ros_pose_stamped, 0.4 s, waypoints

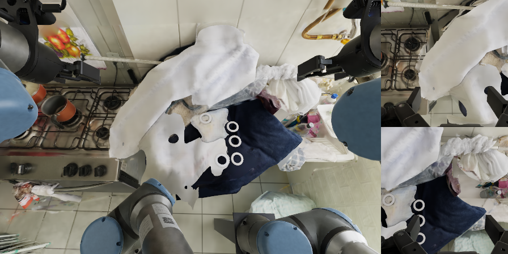R 394 -319 572, 45 -3 -89, 0 -100 4, 88. L 373 293 576, 48 -1 -88, -2 -100 0, 88. Camera 68 -1 901, 47 2 -88, 2 -100 -1
right_pose: {position: {x: 0.3937, y: -0.3194, z: 0.5719}, orientation: {x: 0.973, y: 0.005, z: 0.231, w: 0.017}}
right_gripper: {position: 0.0876}
left_pose: {position: {x: 0.3733, y: 0.2927, z: 0.5759}, orientation: {x: 0.968, y: -0.007, z: 0.250, w: 0.003}}
left_gripper: {position: 0.0876}

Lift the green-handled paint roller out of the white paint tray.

right_pose: {position: {x: 0.5069, y: -0.4350, z: 0.5326}, orientation: {x: 0.986, y: 0.050, z: 0.151, w: 0.054}}
